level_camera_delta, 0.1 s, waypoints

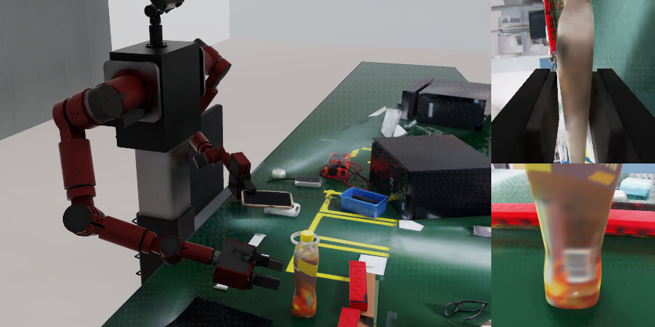R 75 763 1282, 97 21 -15, -15 0 -99, 78. L 18 795 1892, 40 22 -89, -9 98 20, 15. Camera 866, 0 34 94, 100 0 0

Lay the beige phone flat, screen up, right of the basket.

R500500500500500500500 L500501500499500499493
